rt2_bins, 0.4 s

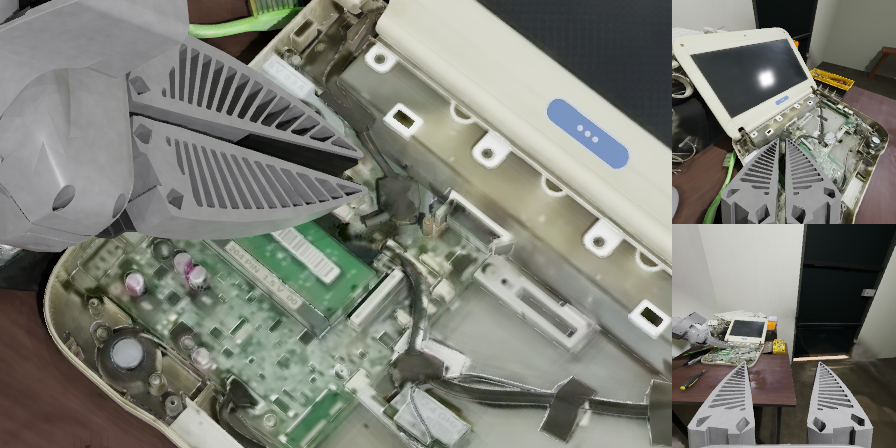R 361 -263 213, 94 0 -34, 1 -100 3, 119. L 708 65 39, 50 -53 -69, -72 -69 1, 9. Camera 447 -143 804, 30 23 -93, 60 -80 -1

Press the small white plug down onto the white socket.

0 128 128 128 128 128 128 3 126 126 129 128 128 128 237
